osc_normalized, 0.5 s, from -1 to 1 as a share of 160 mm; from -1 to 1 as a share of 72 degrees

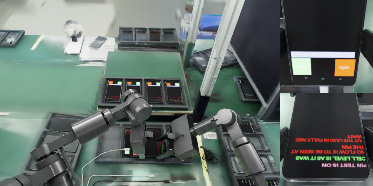R 547 -63 52, 0 70 -72, 100 1 1, 74. L 546 12 55, -1 -16 -99, -100 -1 1, 74. Camera 23 47 914, 71 -2 -71, 0 -100 3

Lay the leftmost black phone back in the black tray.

[0.002, -0.027, -0.014, 0.000, 0.000, 0.000, -1.00, 0.001, 0.000, 0.000, -0.002, -0.001, 0.001, -0.32]
